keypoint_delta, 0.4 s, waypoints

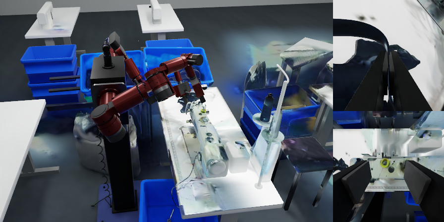R 204 897 1446, 40 91 6, 14 0 -99, 49. L 148 1172 1828, 32 84 -43, -57 -19 -80, 1. Camera 1228, 0 56 83, 100 0 0

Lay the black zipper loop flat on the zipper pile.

R500500500501500495500500504 L498504499502500503497499496
